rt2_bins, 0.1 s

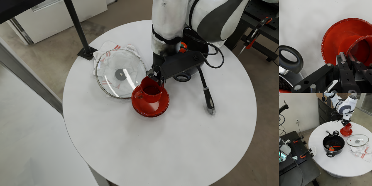R 721 -21 168, 11 15 -98, 96 -28 6, 7. Camera 1010 170 758, -30 -33 -90, -73 68 -1

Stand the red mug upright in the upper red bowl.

0 129 128 122 128 128 128 255
